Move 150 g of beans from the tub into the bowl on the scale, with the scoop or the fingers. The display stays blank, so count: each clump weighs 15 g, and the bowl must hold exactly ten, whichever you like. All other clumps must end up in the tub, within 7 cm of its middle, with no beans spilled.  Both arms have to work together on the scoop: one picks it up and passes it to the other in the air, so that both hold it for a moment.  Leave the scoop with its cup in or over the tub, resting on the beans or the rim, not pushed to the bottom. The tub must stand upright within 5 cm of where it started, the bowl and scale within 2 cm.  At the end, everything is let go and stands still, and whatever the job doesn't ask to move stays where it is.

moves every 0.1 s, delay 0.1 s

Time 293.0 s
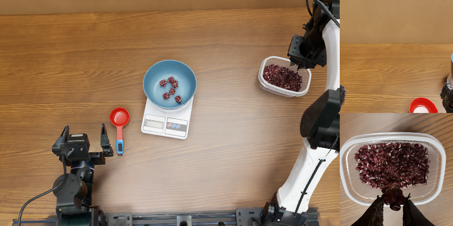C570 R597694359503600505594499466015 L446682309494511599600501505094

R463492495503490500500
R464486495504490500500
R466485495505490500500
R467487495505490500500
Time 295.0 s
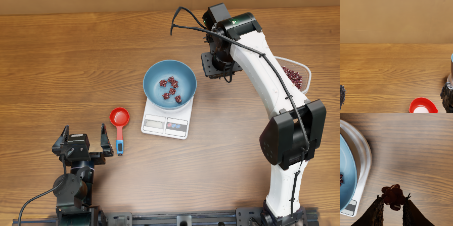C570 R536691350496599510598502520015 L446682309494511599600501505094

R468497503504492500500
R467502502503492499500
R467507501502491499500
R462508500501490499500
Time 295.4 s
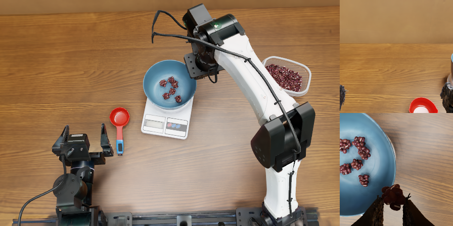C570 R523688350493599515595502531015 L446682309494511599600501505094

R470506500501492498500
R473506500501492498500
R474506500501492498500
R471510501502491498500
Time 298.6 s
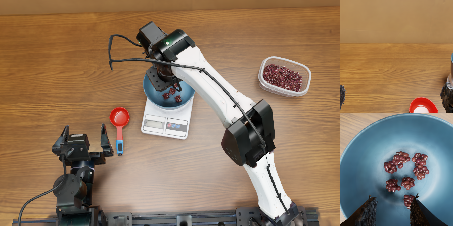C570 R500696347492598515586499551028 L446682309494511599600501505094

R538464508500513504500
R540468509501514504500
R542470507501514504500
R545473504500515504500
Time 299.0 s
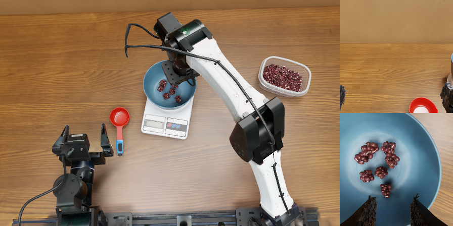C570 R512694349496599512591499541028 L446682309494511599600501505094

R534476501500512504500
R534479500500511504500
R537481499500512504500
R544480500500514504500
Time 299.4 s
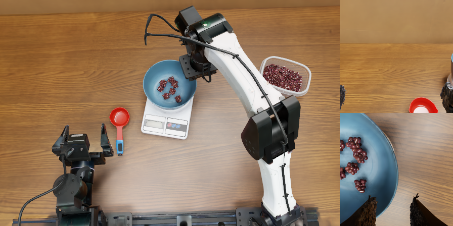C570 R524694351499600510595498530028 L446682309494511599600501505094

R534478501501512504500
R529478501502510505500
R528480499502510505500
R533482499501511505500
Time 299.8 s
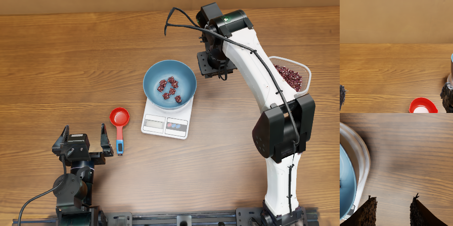C570 R536694352500600507598498520028 L446682309494511599600501505094

R536481502502512505500
R535482502502512504500
R533483502502512504500
R533484501502511504500
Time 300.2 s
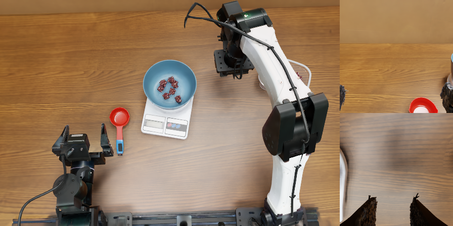C570 R548695353501600504600498509028 L446682309494511599600501505094

R534485501502512504500
R534486501502512504500
R533487501503512504500
R533489501502511504500
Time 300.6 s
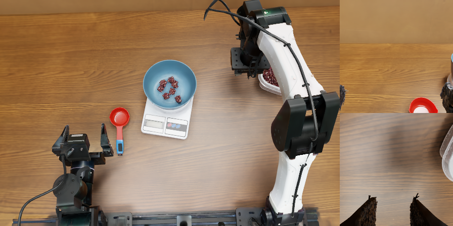C570 R560697354502600502600498499028 L446682309494511599600501505094

R532490502502512504500
R532491504503512504500
R532495504502511503500
R532498504501511503500
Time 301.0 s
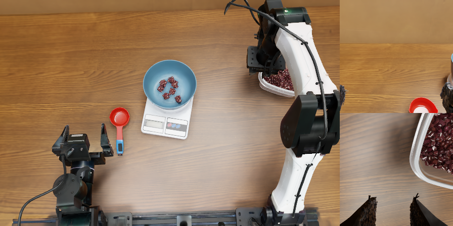C570 R570697354502600500599498489028 L446682309494511599600501505094

R532502504500512503500
R521502504500509503500
R519502505501508503500
R517499506502508503500
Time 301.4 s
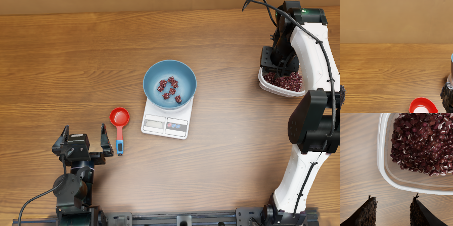C570 R580700354502600498598498479028 L446682309494511599600501505094

R520499507502508503500
R515498507502507502500
R512497508503506502500
R510495508504506502500
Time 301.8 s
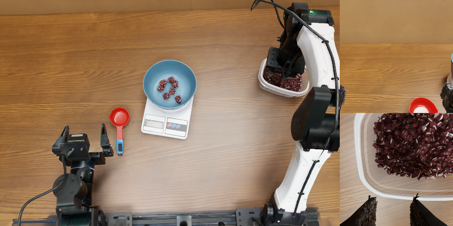C570 R585702354502600496597497475028 L446682309494511599600501505094

R512494508504506502500
R513495508503507502500
R512495508503506502500
R511495507503506502500
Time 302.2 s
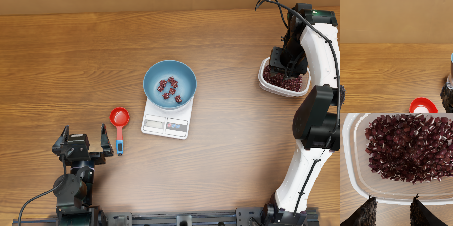C570 R588703355502600496596497472028 L446682309494511599600501505094

R511494506503506502500
R509493506503505502500
R506493506503505502500
R504492506503504502500
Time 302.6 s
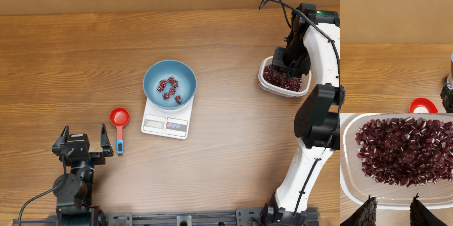C570 R590704355502600496595497470028 L446682309494511599600501505094

R503492506503504502500
R503492505503504502500
R503492505503504502500
R502493504502503502500
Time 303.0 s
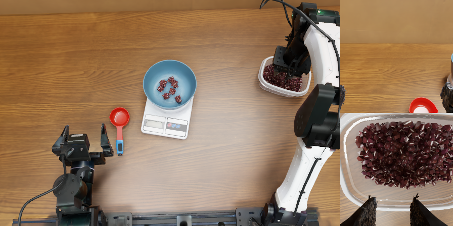C570 R591704356502600497595498469028 L446682309494511599600501505094

R501495503502502502500
R499498500
R499500498
hold
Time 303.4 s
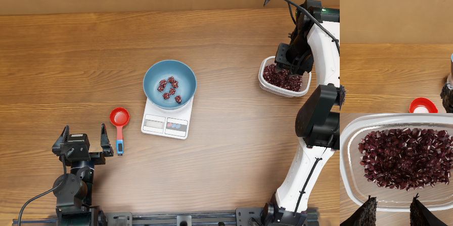C570 R591702357500600500594500466028 L446682309494511599600501505094

hold
hold
hold
hold
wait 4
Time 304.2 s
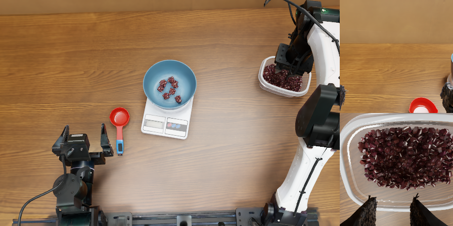C570 R591703357499600499594500466028 L446682309494511599600501505094

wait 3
R499508499498500500500
R499517498496500501500
R498526496494500502500
R498534496492500503500
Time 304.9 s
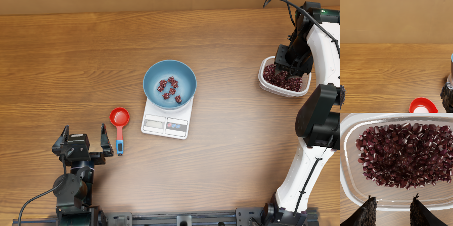C570 R591704356499600497594500466028 L446682309494511599600501505094

R498540497493500502500
R498541498495500502500
R498534497496500501500
R498529497497500501500
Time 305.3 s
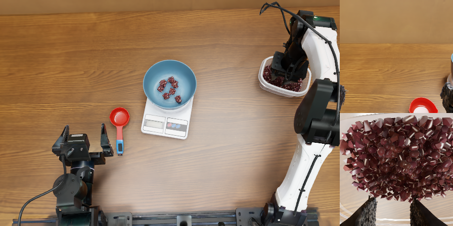C570 R591713355498600492594500466028 L446682309494511599600501505094

R500528501499500501500
R502529503500500500500
R505529504501500500500
R507528502500500499500
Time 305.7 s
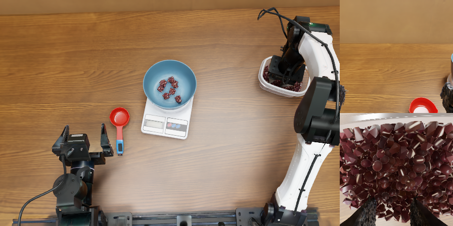C570 R591719356498600495594500466028 L446682309494511599600501505094

R509526501500500499500
R509525499499499499500
R509523500499499499500
R509522500499499499500
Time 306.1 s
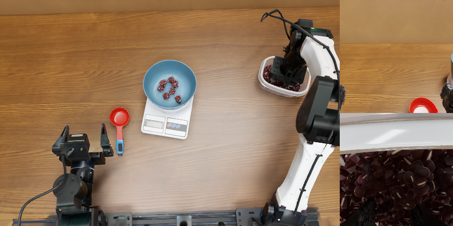C570 R594722358499600500593501464028 L446682309494511599600501505094

R508519501500499499500
R509517502500499498500
R509514502500499498500
R509512504501499498500
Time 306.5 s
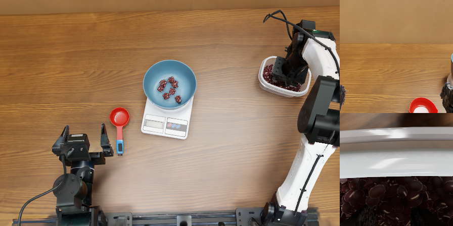C570 R596723359499600502594502465029 L446682309494511599600501505094

R509510505502499497500
R510508506502499497500
R509507505502499497500
R508507505501500497500
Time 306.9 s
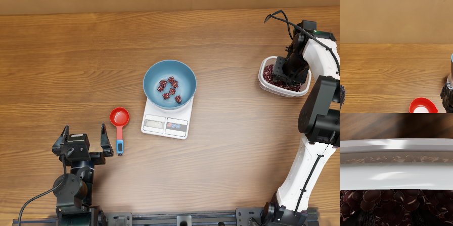C570 R597724360499600504594502465029 L446682309494511599600501505094

R508507505501500497500
R508506505501500497500
R508507505501500497494
R508507505501500497494
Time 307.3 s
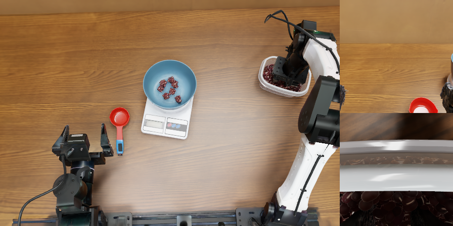C570 R597724360499600504594502466027 L446682309494511599600501505094

R507506504501500497488
R506507501499500498488
R504506499499500498489
R503505499499500499490
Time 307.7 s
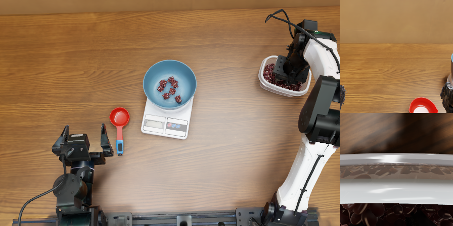C570 R598724361500600506594502466018 L446682309494511599600501505094

R503505499499500499494
R503504499499500499494
R502500498499500499494
R501496497499501499504
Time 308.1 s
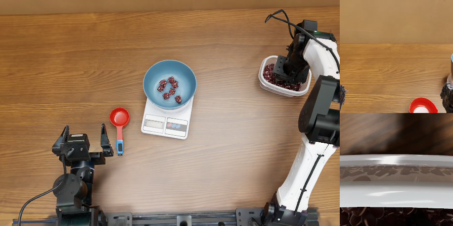C570 R598724361500600506594502466018 L446682309494511599600501505094

R500483497
R501471497498502499500
R501461499496508501500
R498454505496514505500
R496452509499519506500
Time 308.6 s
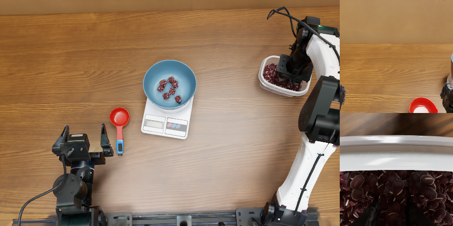C570 R600719359502600498593498463018 L446682309494511599600501505094

R492454508502521507500
R488455507506522508500
R486454506510522509500
R484452504511522511500
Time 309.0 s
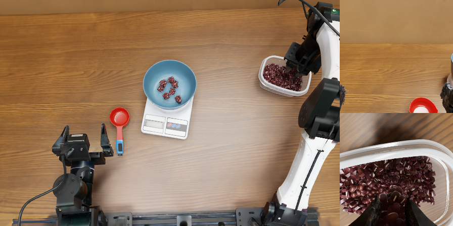C570 R602709361501600497585498448018 L446682309494511599600501505094

R484444503513522512500
R483444504513516510500
R483448504512510508500
R482457503509505506500
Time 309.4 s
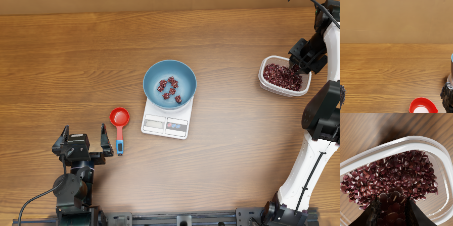C570 R602705361496600502572505431018 L446682309494511599600501505094

R483463502508502506500
R483464501508501505500
R484464502508500505500
R485467502507500504500
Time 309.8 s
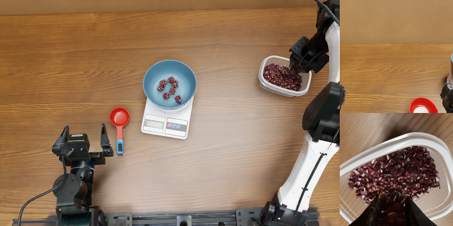C570 R601702361494600504570507429018 L446682309494511599600501505094

R489475502506500503500
R493486502504500502500
R496496500
R498502500
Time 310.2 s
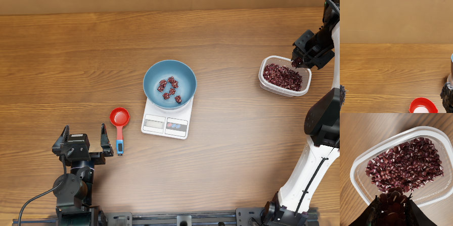C570 R599694362491599511569514429018 L446682309494511599600501505094

R499503500
R499503499
R499503499
R500503499
R500503499
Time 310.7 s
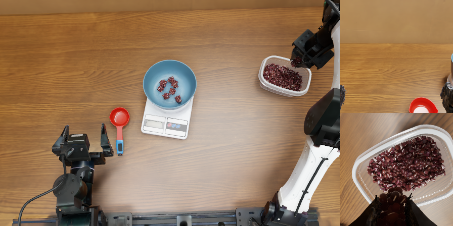C570 R599694362490599511569515429018 L446682309494511599600501505094

R501503499
R501503499
R501503499
R501503499
R489501498500495499490 L504502505492500499491
R477500497500490498490 L508505510483500499491
R467497496501486498490 L510503513478499498482
R465489498504484497490 L508498514479497498482
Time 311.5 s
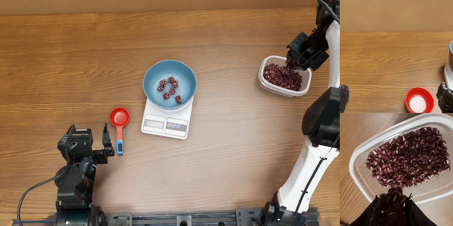C570 R594696361489599507572513432018 L449685311497525597600501503083

R468486498506484497490 L506500513479496498482
R470487497506485496490 L506502513479495498482
R470490497505485496490 L507502512480495498482
R470493496504484496490 L508502512480496498488
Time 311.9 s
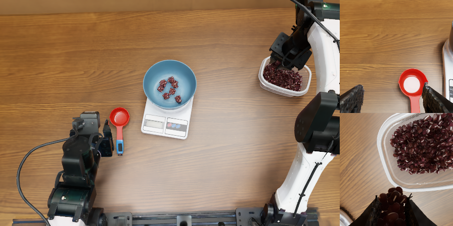C570 R581693360489599509583514446018 L452689314497553585600501503054

R470493497504484496490 L508503511480496497495
R470493497504484496490 L509504511481496497500
R470493498504485496490 L511506510481497497500
R470493497504485496490 L511507509480497497500
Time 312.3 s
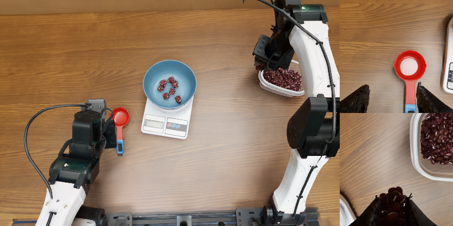C570 R569693359489599509591514461018 L454695316496576565600502505046

R471493497505485496490 L512507509480498497500
R471493498505484496490 L514508508480498496500
R471493498505484496490 L515510507480499495500
R470494498505484496490 L515511506479499495500
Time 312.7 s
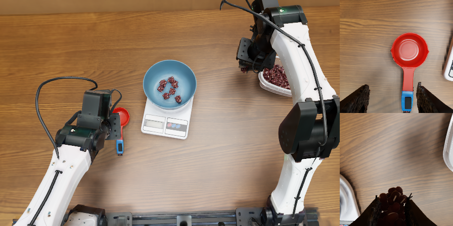C570 R557692357490599510597512477018 L456700317494591542600503507046

R470494499505485496490 L515512505479499495500
R470494499505485496490 L515513505478499495500
R470493500506485497490 L515514504478499495500
R470493501506485497490 L515514504478498495500
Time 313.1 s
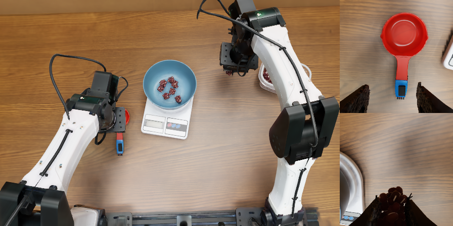C570 R546692355490599510599510494018 L459705317496599514600503507046

R469493503506485497490 L511508504487498496500
R469493504507484497490 L508503505495498497500
R468495505506484497490 L506498504
R468500504505484496490 L505498503
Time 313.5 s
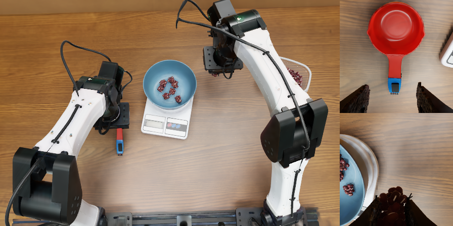C570 R534690353490599512599509511018 L461708317499600500600501507046

R468502505504485496490 L504499502
R468508503502485495490 L504499502
R469511503502485495490 L503499501
R469510503502485495490 L503500501
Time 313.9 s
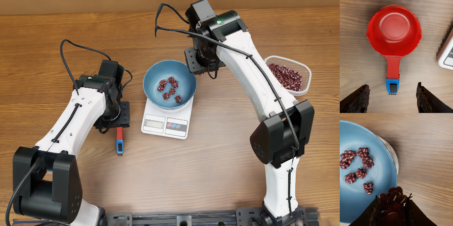C570 R522688353488598516596507528018 L462708318499600500600501508046

R469510502503485496490
R468512503504485496490
R471519503503486496490
R473526505502487496490
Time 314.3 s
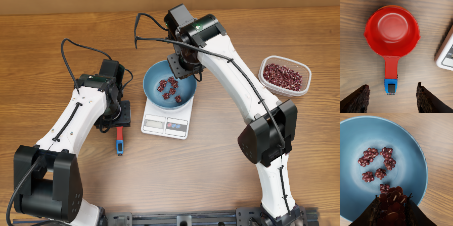C570 R511689351488598516590504543018 L462708318500600499600500509046

R481535506501491496490
R488540507501495497490
R496544505499498496490
R503549500497499495490
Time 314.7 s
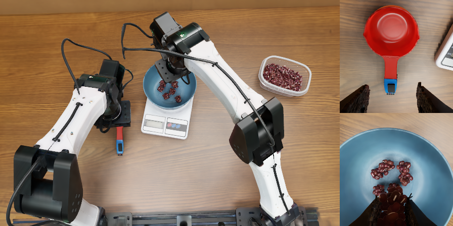C570 R504696352486597518586503551018 L462708318500600499600500509046

R504544501498500496490
R504541499498500496490
R504528500498500496490
R504520500498500497490
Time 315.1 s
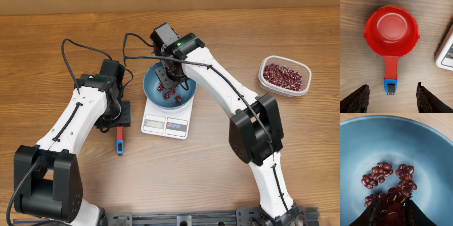C570 R504705352487598517586502551018 L462708318500600499600500509046

R503516501499500497514
R503516500499500497512
R503515501499500497508
R503515500499500497500
